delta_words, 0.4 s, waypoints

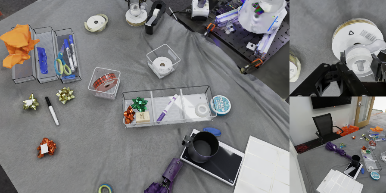R -44 801 850, -1 95 -31, 99 -4 -16, 45. Camera 863, 0 89 45, 100 0 0

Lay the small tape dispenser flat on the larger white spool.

R left 5 down 16 away 1 tipaway 1 tipleft 1 close 40
